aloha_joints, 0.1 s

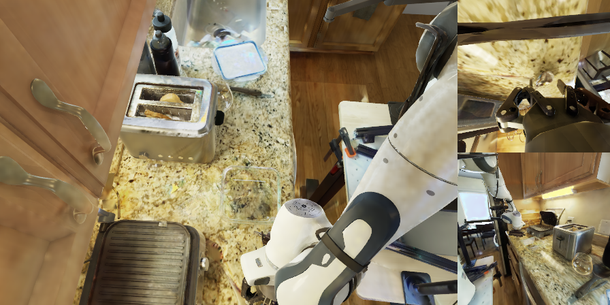R joints 22 22 26 -130 90 170 -105, 406 422 20, 12 56 -82, -88 44 17, 65. Camera 494 400 828, 4 -46 -89, -100 -9 0
[0.376, 0.377, 0.449, -2.268, 1.578, 2.971, -1.839, 0.74]

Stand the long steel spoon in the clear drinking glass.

[0.377, 0.379, 0.448, -2.266, 1.579, 2.973, -1.839, 0.70]
